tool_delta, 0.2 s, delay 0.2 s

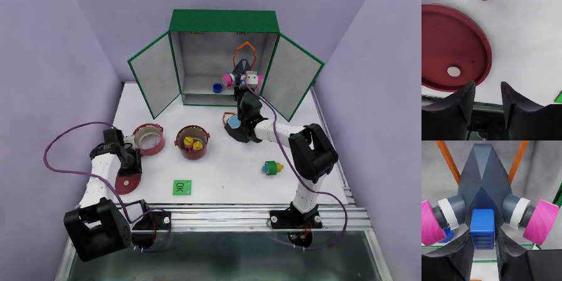R 135 617 633, 4 -10 99, 100 -1 -4, 24. L -323 781 285, -5 97 25, 98 0 18, 35. Camera 850, 0 87 49, 100 0 0

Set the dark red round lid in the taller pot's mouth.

R503498546500501501476 L503501517500505500499
